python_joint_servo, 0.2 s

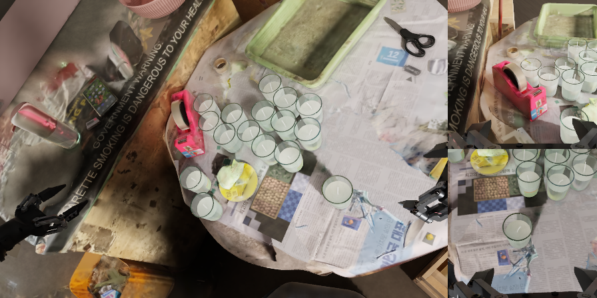R joints -55 -25 17 124 71 -31 -44, 347 -245 280, 22 44 -87, 89 -46 -1, 89. L joints 134 -53 -112 -124 -51 33 49, 297 446 311, 75 -30 -59, -39 -92 -2, 90. Camera 160 -177 851, 37 40 -84, 13 -91 -38
right.servo_j([-0.966, -0.429, 0.303, 2.164, 1.234, -0.540, -0.769])
right.gripper.move(0.089)
left.servo_j([2.343, -0.921, -1.946, -2.164, -0.893, 0.576, 0.859])
left.gripper.move(0.090)

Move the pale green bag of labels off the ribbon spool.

right.servo_j([-0.946, -0.455, 0.277, 2.155, 1.237, -0.512, -0.782])
